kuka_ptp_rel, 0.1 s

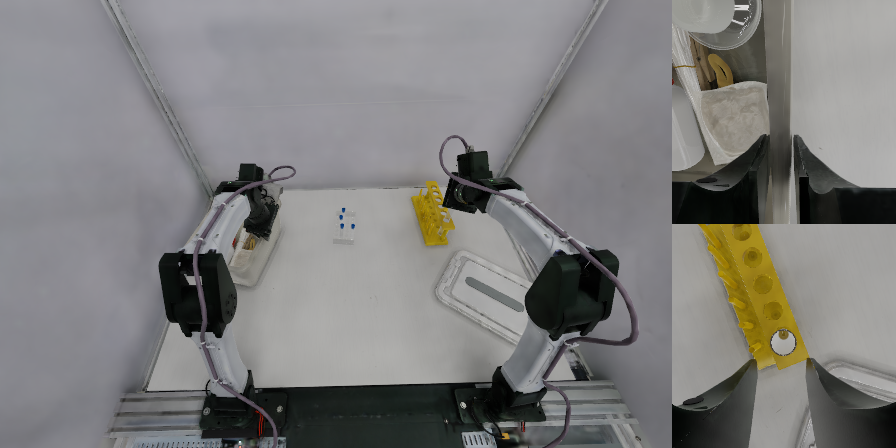R joints 7 107 96 -35 19 19, 493 -287 188, 69 -24 -68, -33 -95 0, 33. L joints -2 111 100 -54 2 13, 436 291 136, 41 -4 -91, -25 -97 -7, 14. Camera -76 73 802, 63 0 -77, -2 -100 -2

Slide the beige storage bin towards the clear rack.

R: GRIP(34.0)
L: PTP_REL {A1 -1.17, A2 -1.63, A3 -2.20, A4 0.66, A5 0.46, A6 1.06}
L: GRIP(0.0)
